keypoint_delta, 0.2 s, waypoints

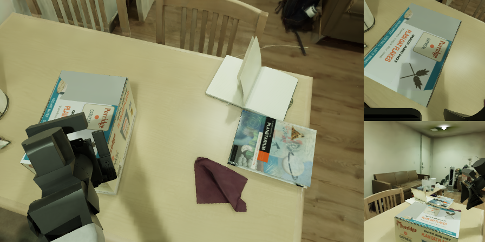R -200 572 224, -21 69 69, 95 -2 30, 71. Camera 814, 0 85 52, 100 0 0

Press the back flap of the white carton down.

R490479508478463516484468526
